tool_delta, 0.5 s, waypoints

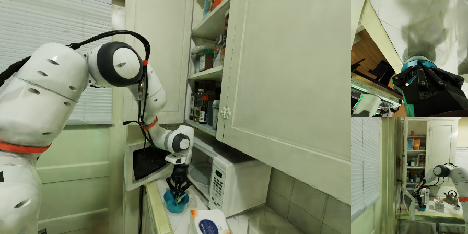R 37 472 641, -9 98 -18, 100 8 -4, 1. Camera 503, 1 13 99, 100 -7 0

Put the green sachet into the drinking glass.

R466473433501498499499
